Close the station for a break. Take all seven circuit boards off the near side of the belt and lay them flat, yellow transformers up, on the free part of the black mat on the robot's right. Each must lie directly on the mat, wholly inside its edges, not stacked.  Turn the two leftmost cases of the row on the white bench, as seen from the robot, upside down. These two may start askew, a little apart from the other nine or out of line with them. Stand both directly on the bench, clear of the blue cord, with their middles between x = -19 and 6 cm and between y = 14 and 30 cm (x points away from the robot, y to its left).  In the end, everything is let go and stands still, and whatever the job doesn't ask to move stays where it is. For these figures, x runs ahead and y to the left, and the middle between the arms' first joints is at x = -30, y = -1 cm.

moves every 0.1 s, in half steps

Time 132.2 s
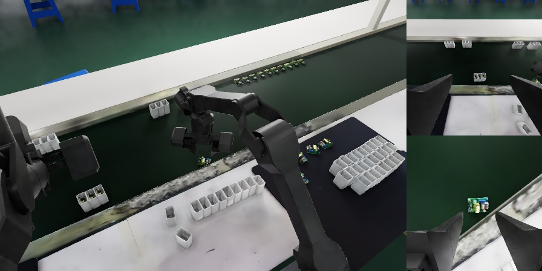C546 R500667388506599513598497482050 L429592317463564567588501547086

hold
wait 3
R501510503
R502522505
R502530508500498500500
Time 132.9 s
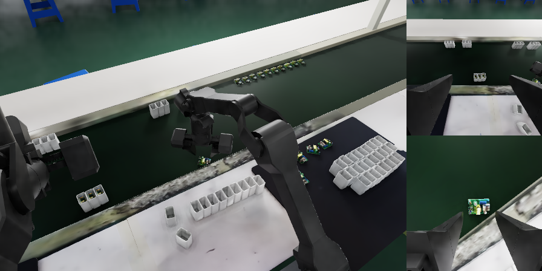C546 R500669389505599513598497482050 L429592317463564567588501547086

R501526507
R499526506
R500528504
R501522503
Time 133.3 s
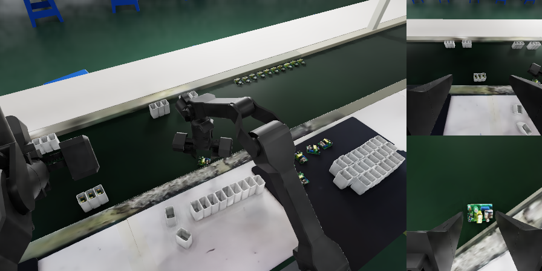C546 R501675390505599513598497483050 L429592317463564567588501547086

R501512503
R501508503
R500508500498500499484
R500502500500500500484
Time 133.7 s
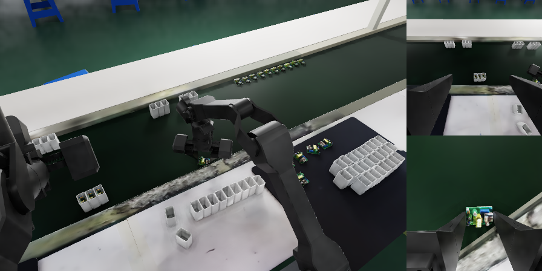C546 R501677390506599513598497483040 L429592317463564567588501547086

R500498500500500500494
R500500500500500500495
R499498502500500500495
R500500500500500500505
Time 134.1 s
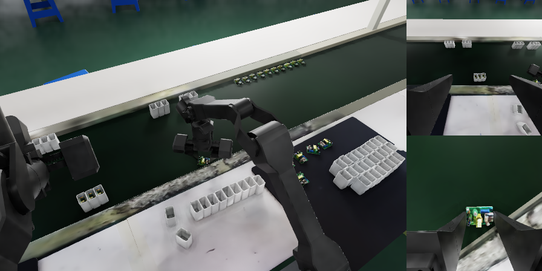C546 R501677390506599513598497483039 L429592317463564567588501547086

R500478500
R500456500
R515432497
R535422489
